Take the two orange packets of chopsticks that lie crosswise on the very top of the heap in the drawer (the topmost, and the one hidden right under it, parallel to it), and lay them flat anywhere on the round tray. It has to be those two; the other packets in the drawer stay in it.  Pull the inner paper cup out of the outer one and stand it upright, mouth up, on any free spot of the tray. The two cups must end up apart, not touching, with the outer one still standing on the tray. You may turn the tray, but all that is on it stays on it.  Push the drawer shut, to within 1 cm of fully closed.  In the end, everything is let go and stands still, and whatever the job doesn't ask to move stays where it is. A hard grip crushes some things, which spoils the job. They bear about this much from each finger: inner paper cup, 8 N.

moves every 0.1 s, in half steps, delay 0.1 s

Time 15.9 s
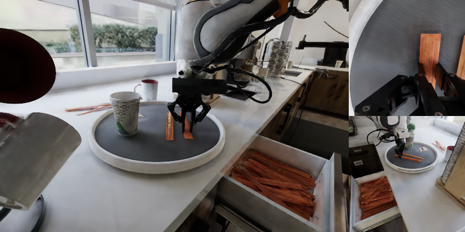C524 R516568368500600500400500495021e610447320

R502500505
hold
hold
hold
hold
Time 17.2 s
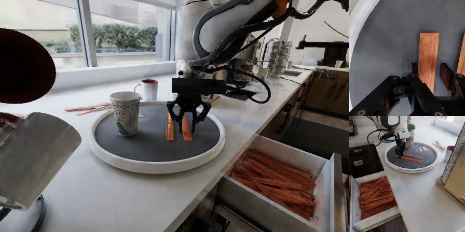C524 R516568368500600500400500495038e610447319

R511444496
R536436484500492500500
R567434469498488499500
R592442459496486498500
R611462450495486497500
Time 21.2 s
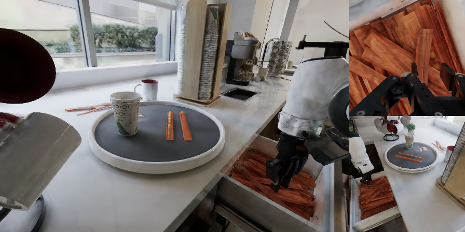C524 R582595337499600494408497460039e635435306

R504516502
R504510502
R501504503
hold
hold
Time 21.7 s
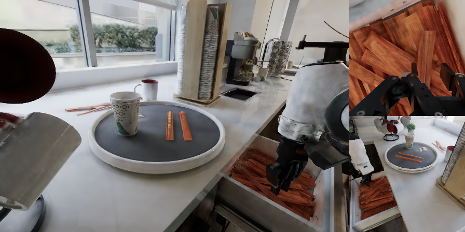C524 R583597337499600494408497460039e632436307

hold
hold
hold
hold
hold
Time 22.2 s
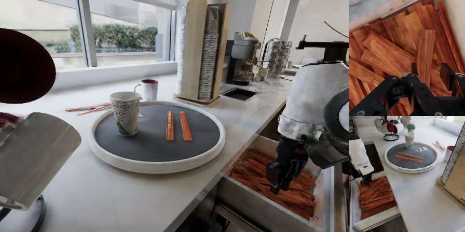C524 R583597337499600494408496460039e632436307

hold
R501516498
R500526496
R500534496
R498536495501500498500
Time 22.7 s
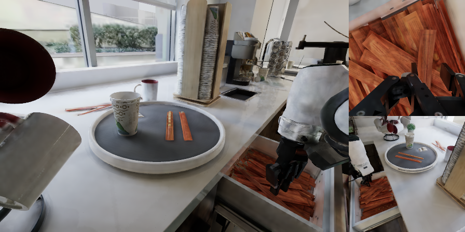C524 R583598337498600494408496461039e630436308

R496532494
R495528496
R495520496
R496518498
R496518500
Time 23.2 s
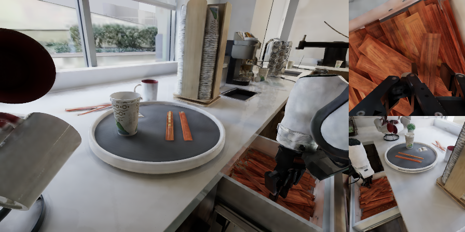C524 R583603336499600494408497461039e623439310

R497518501
R497514501
R499508502
R498504504
hold
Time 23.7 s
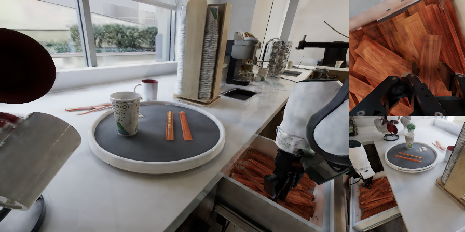C524 R583605336499600495408497461039e620440311

hold
hold
hold
hold
hold
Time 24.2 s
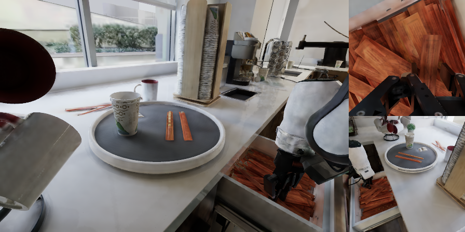C524 R583605336499600494408497461039e620440312

hold
hold
R499502502502500501462
R499502502502500501462
R497502501502500501464
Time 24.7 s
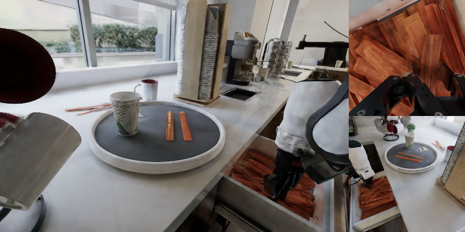C524 R583605337498600494408496461032e620440312

R497502497500500500474
R495502491498498499479
R498502490498500499479
R498502490498500499479
R498502490
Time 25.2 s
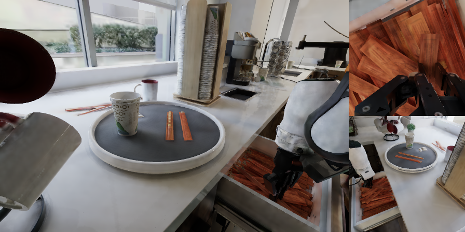C524 R583605338498600495408496461021e620440312

R498484490499502497490
R498464490499506497490
R500454491499520497490
R501442489499532497490
R505438485498542499490
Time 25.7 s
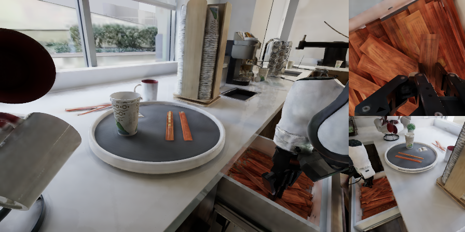C524 R583605338499600496407498463021e621440312

R511438481498548499490
R516440479501550498490
R522444477499550497490
R522450477499542497490
R524456480499534497490
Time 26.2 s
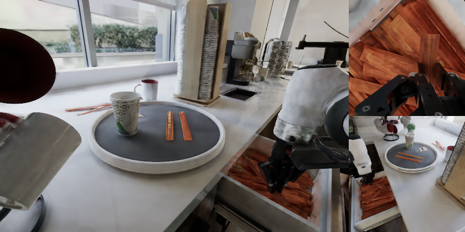C524 R581598338500600497400500491021e629437308

R525464485498524499490
R524472487498514499490
R524478487498508499490
R522480486498506499490
R522482486
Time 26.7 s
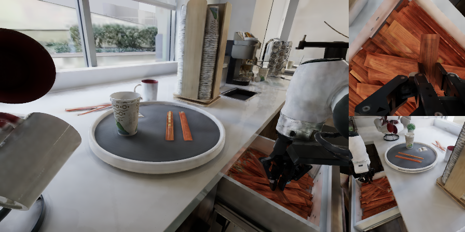C524 R581595338499600497400500501021e634435307

R522482486
R516480490
R509480495
R500482500
R497488503
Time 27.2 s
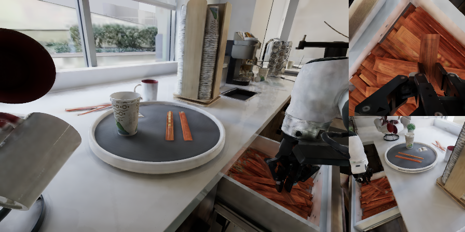C524 R584594336501600496400501504021e637434305

R495494502
R497502503
R497504501
R497506501
R497506501
R497506501
R497506501
R497506501
R497506501
R497504501
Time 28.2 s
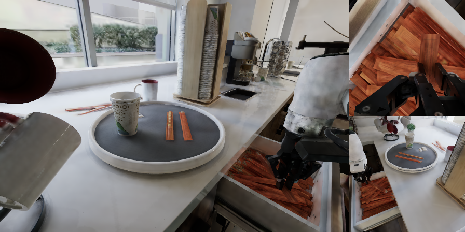C524 R584592336500600496400500504021e640434304

R495504502
R494502504
R494500504
R495500502
hold
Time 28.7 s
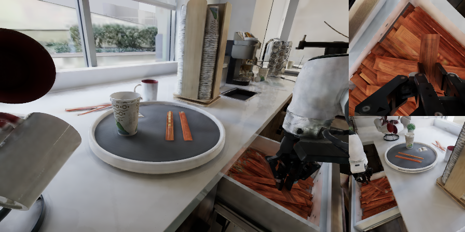C524 R584593336500600496400500504021e639434305

hold
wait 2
R499474497
R501448498
R501406498
R503368497
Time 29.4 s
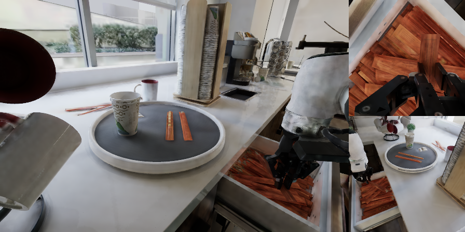C524 R583591336501600496400501503021e642434303

R504340502
R505326504
R485336517
R465354532504500502490
R447400544
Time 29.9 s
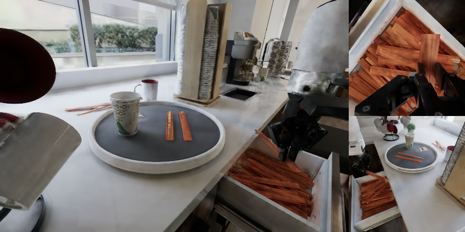C524 R580569337500600495400500502021e663434293

R437444550503498497490
R431478554503498495490
R428500555500496491490
R421510556500496491490
R415514560500494491490
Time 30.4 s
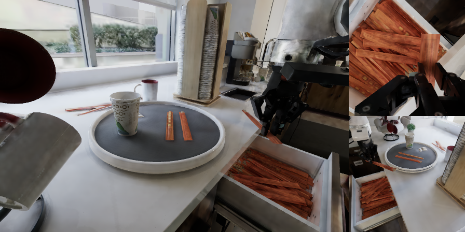C524 R567555346497600499400497502021e660433294

R411514560499494493490
R409514559501492494490
R407512558500492496490
R408512557500492496490
R406510556499492497490
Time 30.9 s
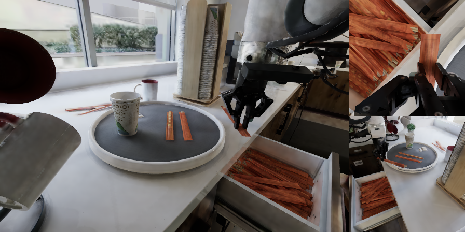C524 R551556356499600500400499499021e642434303

R406510556499492497490
R409514553497494497490
R416518547497494497490
R427520539495494496490
R444516527495494496490
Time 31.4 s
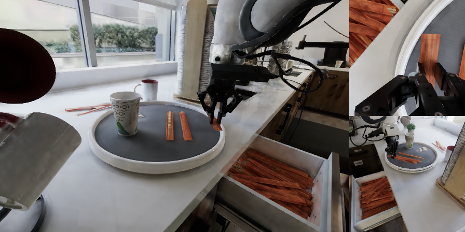C524 R536558366498600502400499497021e628437310

R465522515495496496490
R480526506495496497490
R489526499495498497490
R495524497495498497490
R493520497
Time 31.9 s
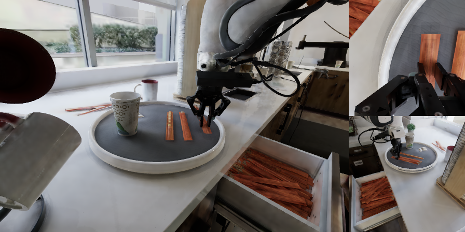C524 R531563369501600502400501496021e620441314

R493514497
R493514497
R493514497
R493516497
R493514497
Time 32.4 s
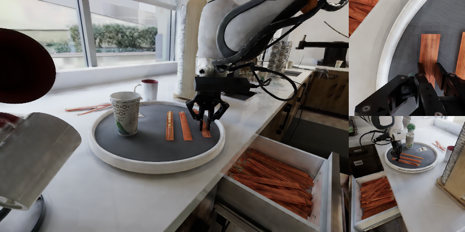C524 R530567370502600502400502495021e618442315

R493510497
R494504495
R494500495
R494498495
R494498495
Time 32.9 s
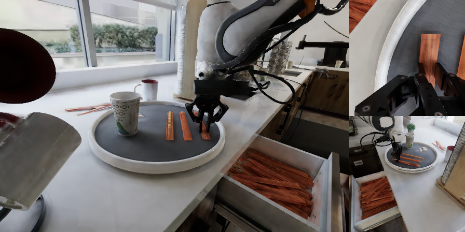C524 R530568370502600501400502495021e617443315

R495498497
hold
hold
hold
hold
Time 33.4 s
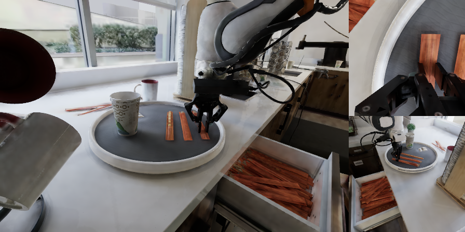C524 R529568369501600500400501495021e617443315

hold
R502500501500500500517
R500500500500500500517
R501500498500500500517
R501500498500500500510
